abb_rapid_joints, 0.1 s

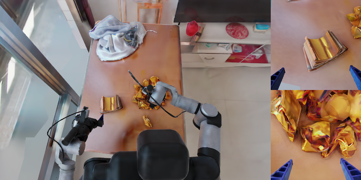R joints -74 -35 62 -85 -60 86 -78, 450 -91 122, 23 0 -97, 77 -61 18, 77. L joints 24 36 26 -142 57 59 96, 342 312 217, 78 -23 -58, -27 -96 3, 103. Camera 47 46 1258, 39 1 -92, -2 -100 -2
T_ROB_R: MoveAbsJ [-74.1,-34.7,62.4,-84.9,-59.6,85.6,-77.8], vmax, fine, tool0;
T_ROB_R: g_MoveTo 76.7;
T_ROB_L: MoveAbsJ [24.5,36.0,26.2,-142.1,56.6,58.9,95.9], vmax, fine, tool0;
T_ROB_L: g_MoveTo 103.4;

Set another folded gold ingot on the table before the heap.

T_ROB_R: MoveAbsJ [-73.0,-33.8,63.3,-82.5,-58.7,83.5,-78.9], vmax, fine, tool0;
T_ROB_R: g_MoveTo 77.1;
